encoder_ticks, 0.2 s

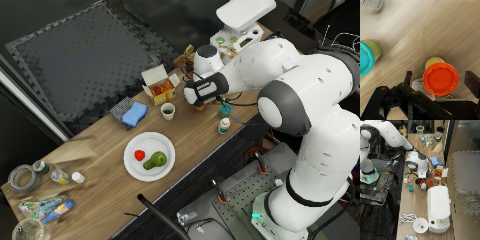R joints 6 19 -6 -131 2 150 31, 531 0 48, -1 0 -100, 54 84 0, 77. Camera 55 379 1046, 40 -23 -89, -50 -87 -1
2115,2264,1980,556,2067,3753,2397,77

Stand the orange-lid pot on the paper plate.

2114,2277,1982,564,2069,3757,2395,76
